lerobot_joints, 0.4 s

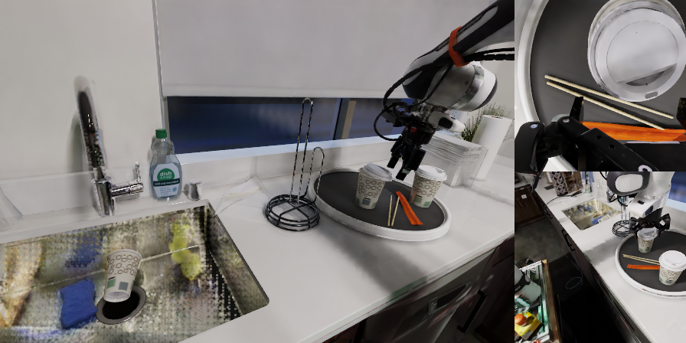R joints 13 19 -30 -111 27 129 89, 616 -119 141, 11 17 -98, 86 -52 0, 85. Camera 112 534 421, 85 -34 -40, -34 -94 7
{"j1.pos": 13.3, "j2.pos": 19.0, "j3.pos": -29.7, "j4.pos": -111.1, "j5.pos": 26.6, "j6.pos": 129.4, "j7.pos": 89.0, "grip.pos": 100}

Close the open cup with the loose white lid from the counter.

{"j1.pos": 11.3, "j2.pos": 20.2, "j3.pos": -28.3, "j4.pos": -109.6, "j5.pos": 28.6, "j6.pos": 128.7, "j7.pos": 87.1, "grip.pos": 100}
